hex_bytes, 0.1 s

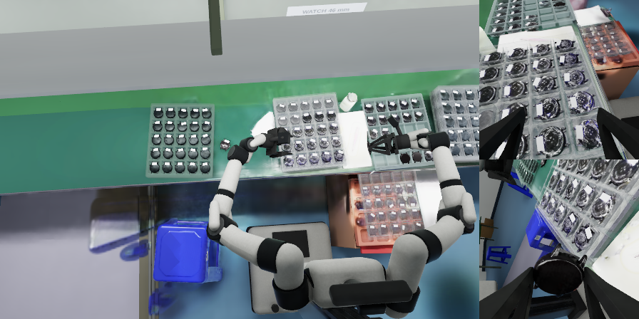R 527 1236 348, -90 44 -7, 35 80 49, 45. L 199 1237 356, 88 47 -2, -7 9 -99, 68. Camera 1391, 0 97 23, 100 0 0

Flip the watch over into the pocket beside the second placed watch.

78F88C77A6B97537FCA006F17FA70C7B467784F3EA
